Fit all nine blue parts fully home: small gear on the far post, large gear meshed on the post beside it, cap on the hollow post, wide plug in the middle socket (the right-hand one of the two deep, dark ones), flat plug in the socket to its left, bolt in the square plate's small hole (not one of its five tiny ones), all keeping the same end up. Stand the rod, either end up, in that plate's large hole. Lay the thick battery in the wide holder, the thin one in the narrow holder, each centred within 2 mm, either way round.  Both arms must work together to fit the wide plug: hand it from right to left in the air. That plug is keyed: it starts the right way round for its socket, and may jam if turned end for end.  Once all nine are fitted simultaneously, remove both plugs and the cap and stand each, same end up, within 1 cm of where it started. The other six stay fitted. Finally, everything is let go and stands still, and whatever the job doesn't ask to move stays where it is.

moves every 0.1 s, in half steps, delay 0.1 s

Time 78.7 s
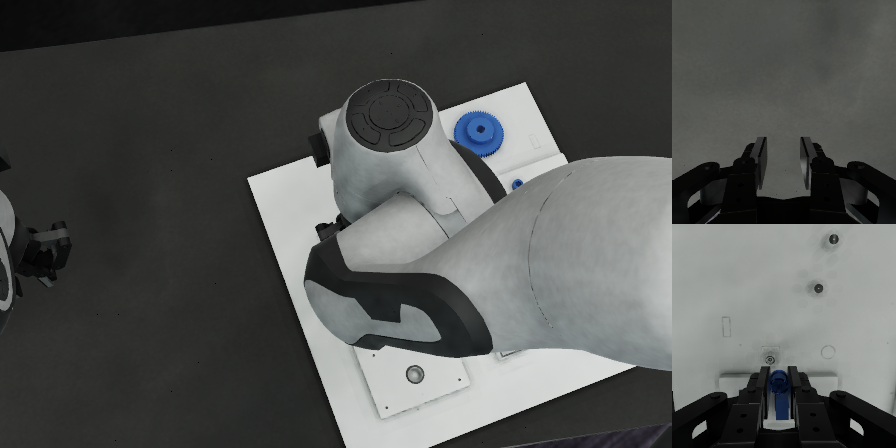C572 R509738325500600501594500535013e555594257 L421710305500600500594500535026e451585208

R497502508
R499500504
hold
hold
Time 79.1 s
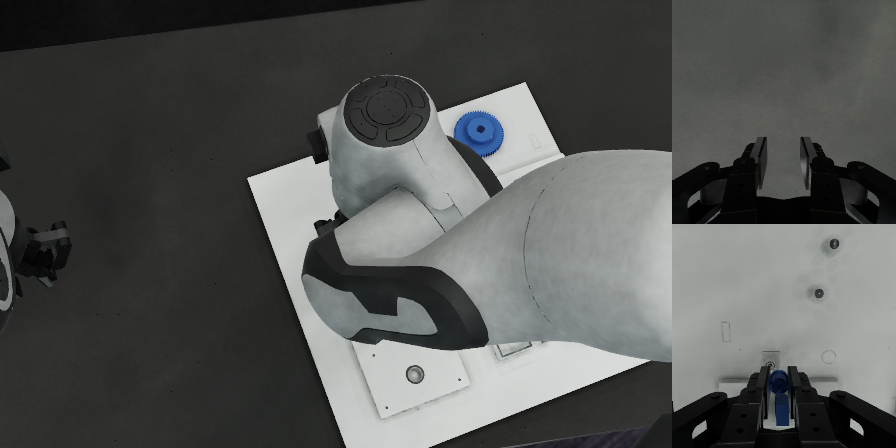C572 R509739326500600500594500535013e555595258 L421710305500600500594500535026e451585208

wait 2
R499500497
R498504499
R498506499
R498508499
R498510499
R497510501
R494510501
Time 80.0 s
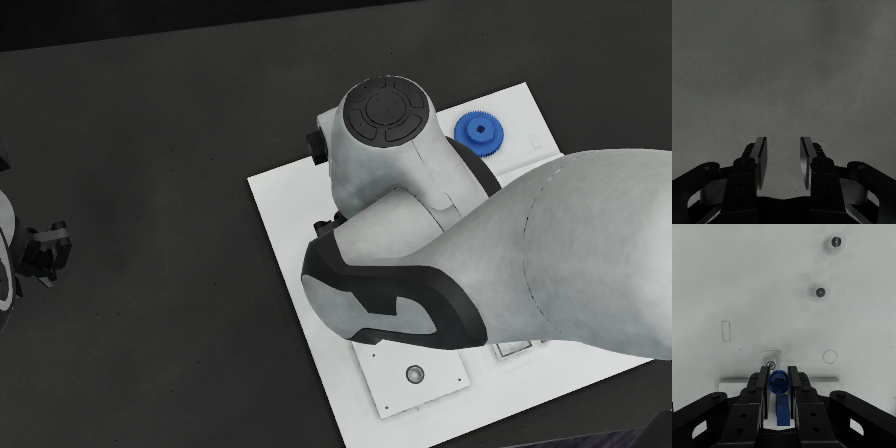C572 R509739326500600500594500535013e555595258 L421710305500600500594500535026e451585208

R493510503
R493510503
R492510504
R492510504
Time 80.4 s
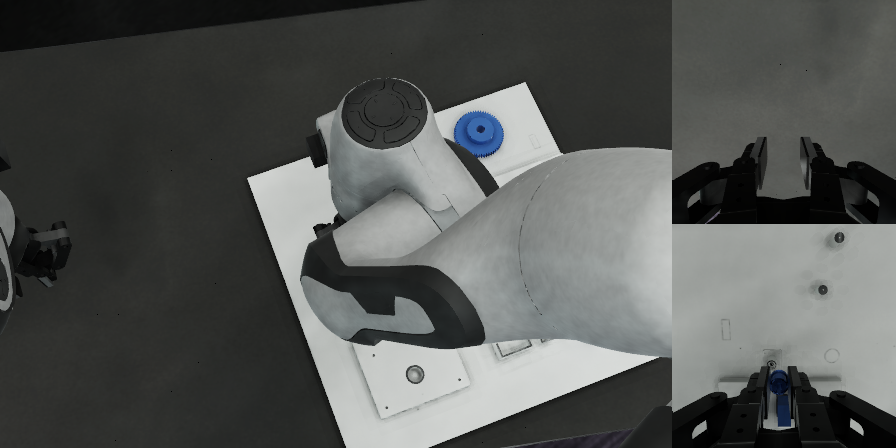C572 R509740325500600499594500535013e554595259 L421710305500600500594500535026e451585208

R491510506
R491512506
R491512506
R491512506
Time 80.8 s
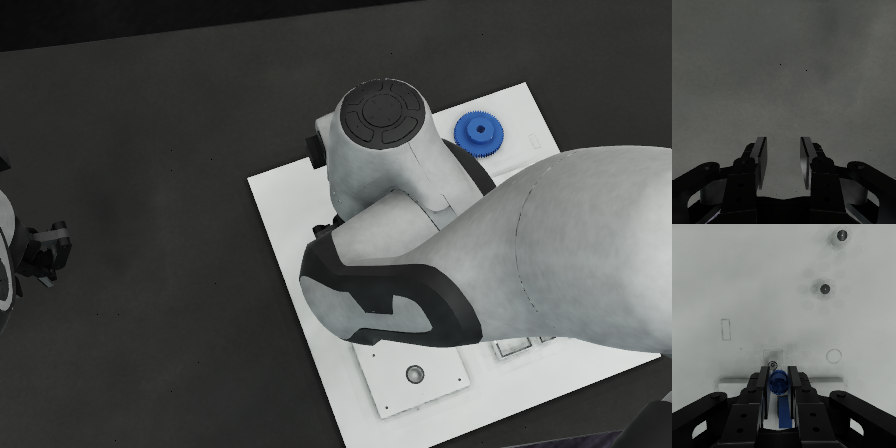C572 R509741325500600499594500535013e554596259 L421710305500600500594500535026e451585208

R491512506
R489512505
R489512505
R489512505
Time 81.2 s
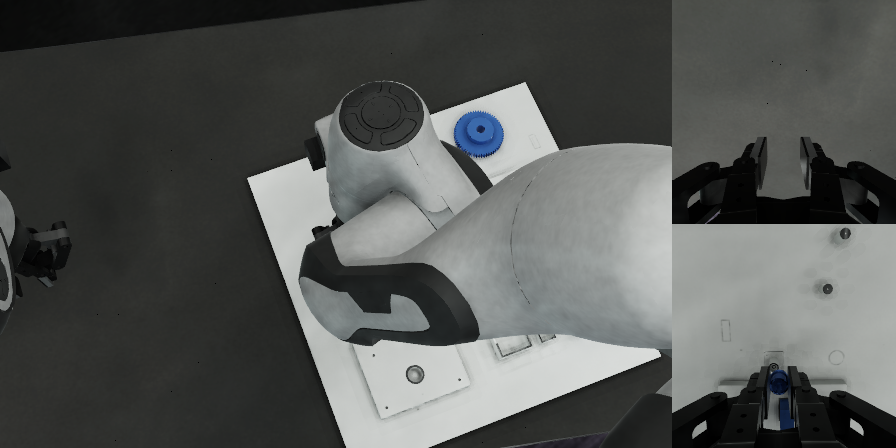C572 R508742325500600498594500535013e553596260 L421710305500600500594500535026e451585208

R490510508
R490510508
R490510508
R491512506
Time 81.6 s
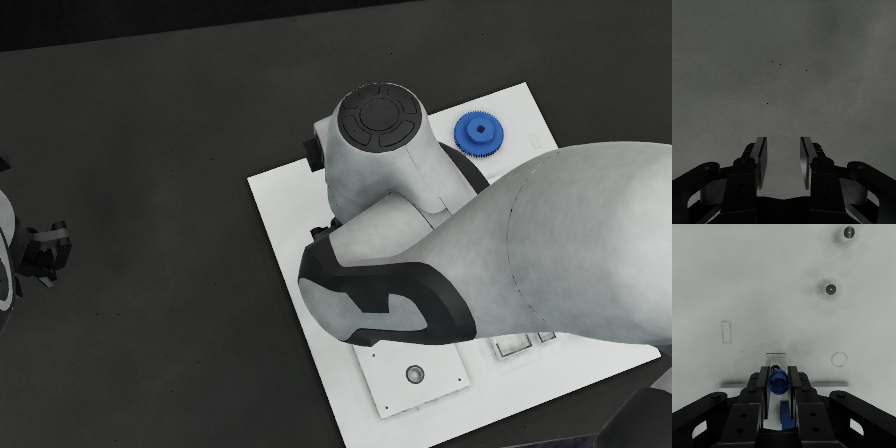C572 R508743325500600498594500535013e553597261 L421710305500600500594500535026e451585208

R491512506
R491510506
R491510506
R491510506
R491510506
R493510503
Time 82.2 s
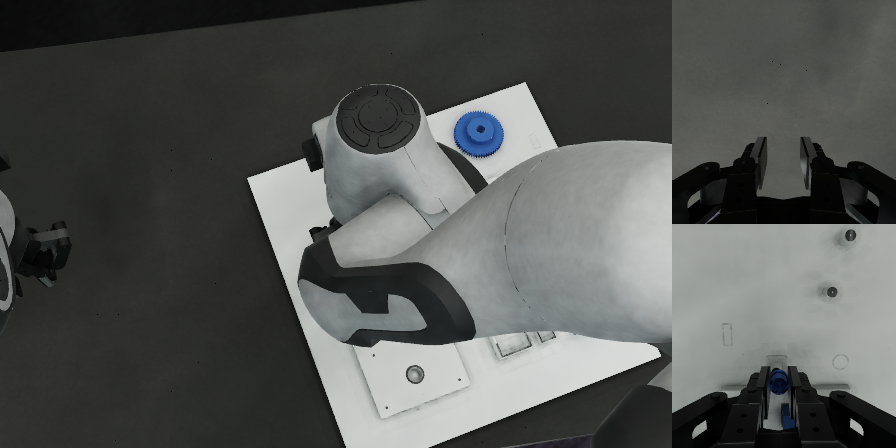C572 R507743325500600499594500535013e553597261 L421710305500600500594500535026e451585208

R496510502
R502508501
hold
hold
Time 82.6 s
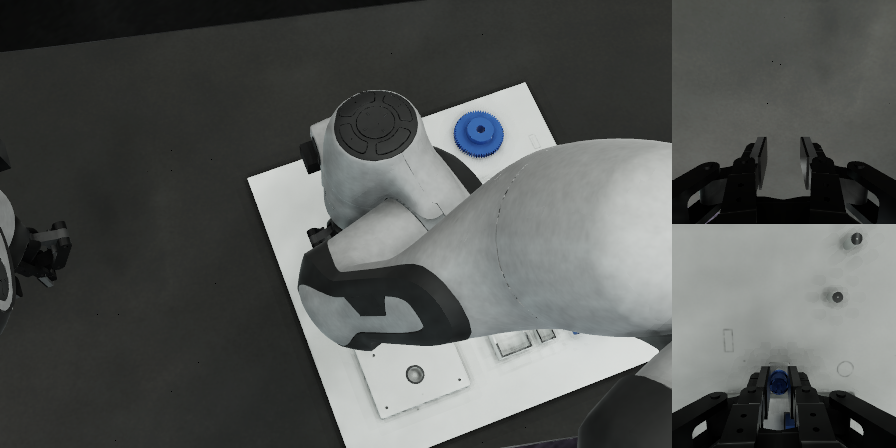C572 R507745326500600500594500535013e552598262 L421710305500600500594500535026e451585208

R501496498
R501496498
R501496498
R501496498
R501496498
R501496498
R501496498
R501496498
R501496498500500500517
R501498498500500500517
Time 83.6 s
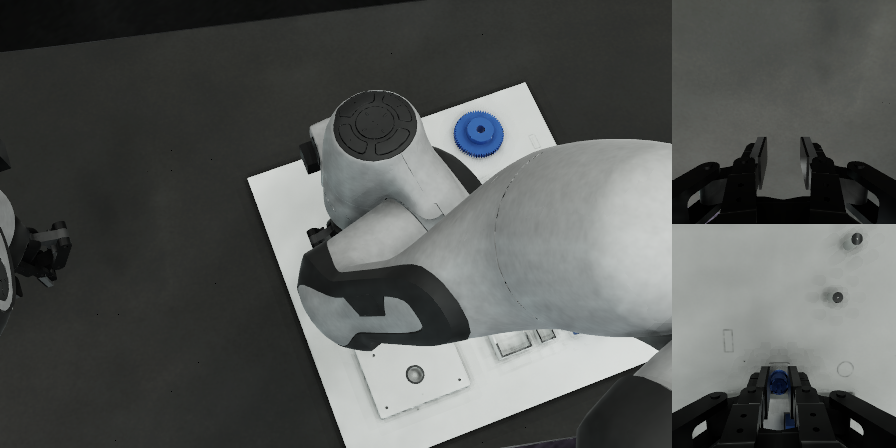C572 R507745326500600500594500535013e552598262 L421710305500600500594500535026e451585208

R501486498500500500517
R500474500500500500508
R502462501
R504452501
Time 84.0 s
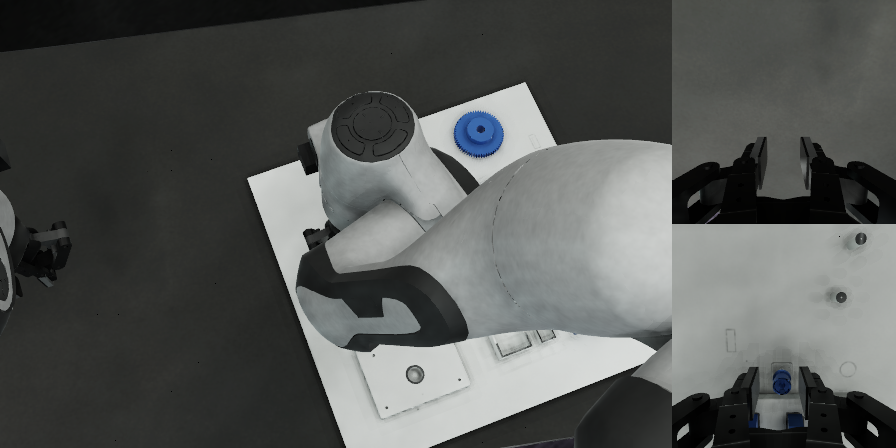C572 R506745326500600500594500535030e552598262 L421710305500600500594500535026e451585208

R508440498
R512428496
R536436512
R559448530
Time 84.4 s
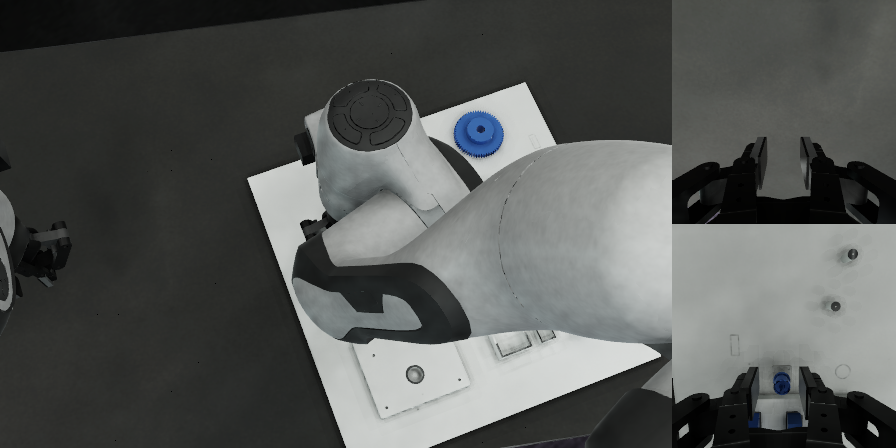C572 R506741328500600501594500535030e553597261 L421710305500600500594500535026e451585208

R578462542
R590476553
R590484555
R586488555
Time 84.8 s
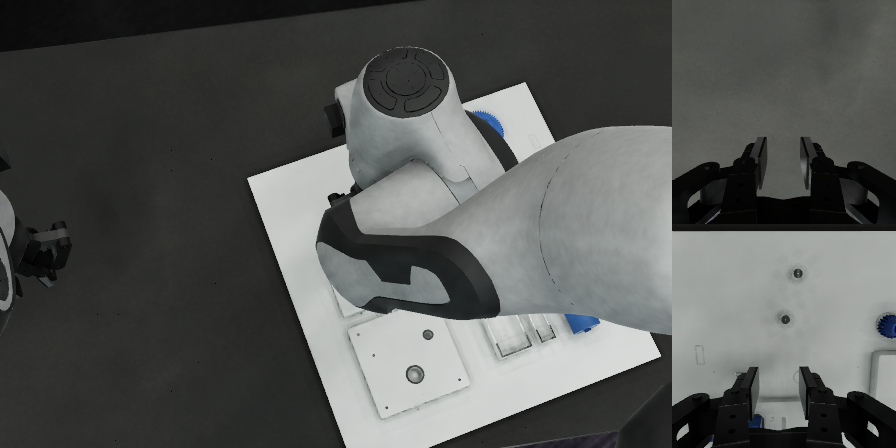C572 R515738335501600502594499534030e556596260 L421710305500600500594500535026e451585208

R557490538494498501500
R551496536493498503500
R546500535493498503500
R546502535495496504500
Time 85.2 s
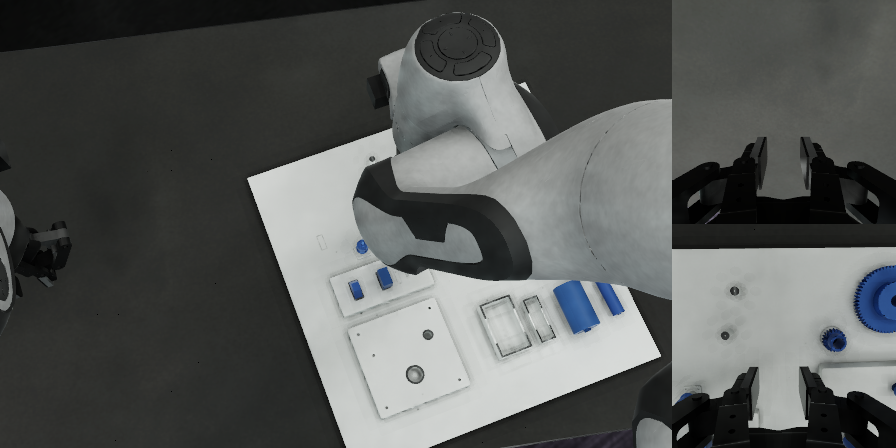C572 R526737343501600502594498533030e559596263 L421710305500600500594500535026e451585208

R546502535495496504500
R541500529495496504500
R526496519495498504500
R518500512495498504500
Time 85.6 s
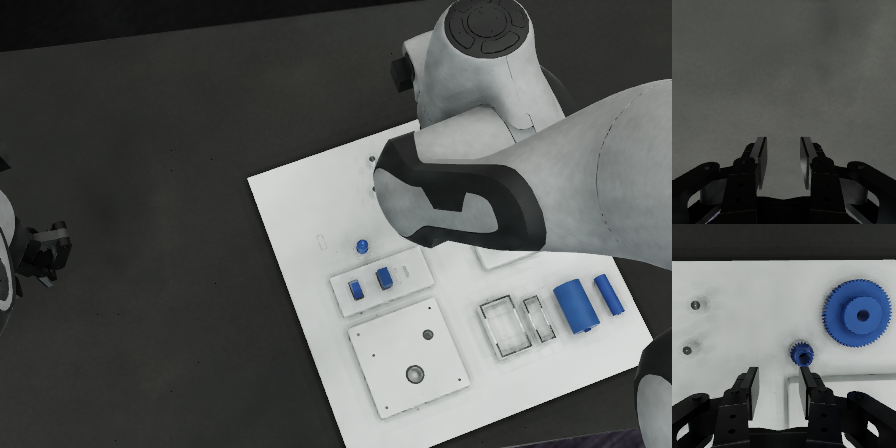C572 R532739347502600502594498534030e560598266 L421710305500600500594500535026e451585208

R513502509495498504500
R513504506495496504500
R514506507495496504500
R516506508495496504500
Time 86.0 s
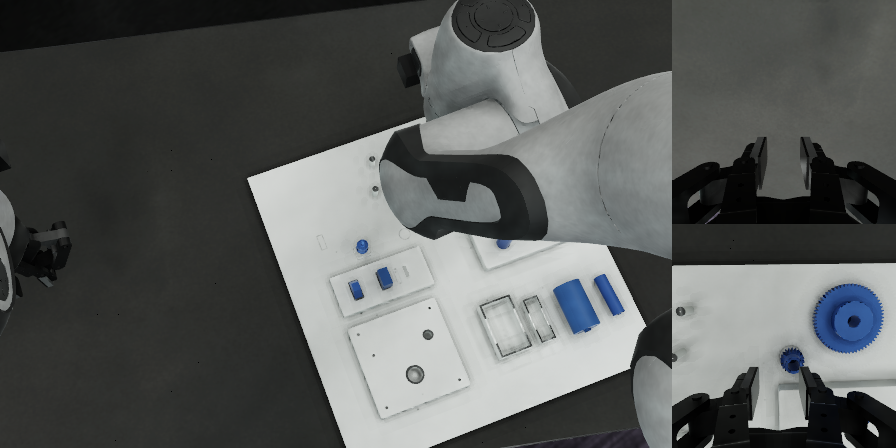C572 R534741349502600502594498534030e560599268 L421710305500600500594500535026e451585208

R517506511497498505500
R515504510497498505500
R512500508497498505500
R507496507498498506500
